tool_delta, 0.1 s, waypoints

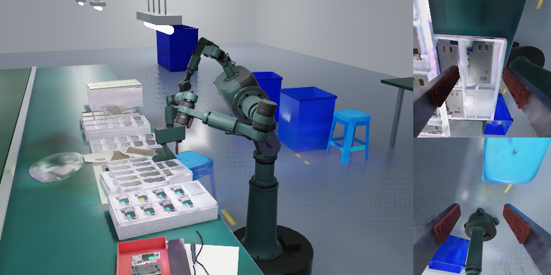R -144 828 2458, 3 100 -8, 70 4 71, 55. L -182 775 1890, 1 100 1, 89 -1 46, 54. Base. Head 11 62. Camera 871, 0 34 94, 100 0 0

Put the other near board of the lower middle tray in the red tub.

R500500500500500500499 L500495506500500500499 B500500500
